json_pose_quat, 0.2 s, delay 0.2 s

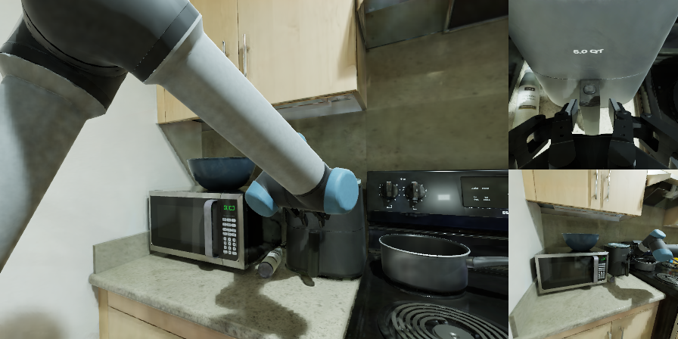R 744 -171 150, 67 -5 -74, -8 -100 0, 38. Camera 5 -292 308, 92 38 0, 38 -92 -3
{"arm": {"position": [0.744, -0.171, 0.150], "rotation": [0.014, 0.931, -0.037, 0.362], "gripper": 0.038}}

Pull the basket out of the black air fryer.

{"arm": {"position": [0.745, -0.170, 0.147], "rotation": [0.013, 0.932, -0.037, 0.360]}}
